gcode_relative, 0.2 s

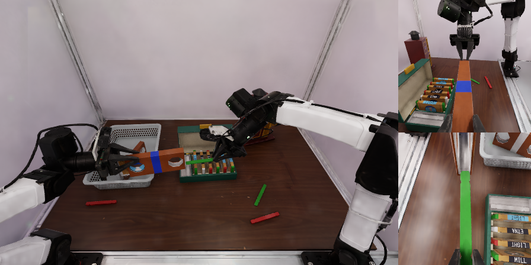R 249 -47 207, -11 64 -76, 99 17 0, 11. L 205 197 255, 18 -98 -5, -98 -18 -1, 21. Camera -176 10 659, 77 0 -63, 0 -100 0

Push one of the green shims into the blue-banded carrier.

T1 G91 G1 X-1.2 Y4.8 Z0.2 A-0.3 B0.3 C0.0 S0.0
T2 G91 G1 X0.0 Y0.0 Z0.0 A0.0 B0.0 C0.0 S0.0
